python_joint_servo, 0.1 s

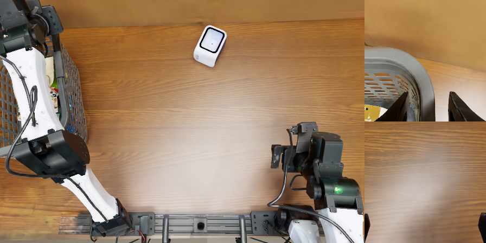R joints -4 41 35 -52 -3 -3, 206 -259 143, 56 1 -83, 1 -100 0, 99. L joints 19 120 128 -45 4 3, 555 429 313, 78 19 -59, 24 -97 0, 34. Camera 33 34 904, 33 3 -95, -1 -100 -3
right.servo_j([-0.072, 0.718, 0.616, -0.909, -0.059, -0.044])
right.gripper.move(0.099)
left.servo_j([0.335, 2.095, 2.234, -0.778, 0.066, 0.051])
left.gripper.move(0.034)

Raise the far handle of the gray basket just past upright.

left.servo_j([0.334, 2.068, 2.132, -0.731, 0.065, 0.052])
left.gripper.move(0.033)
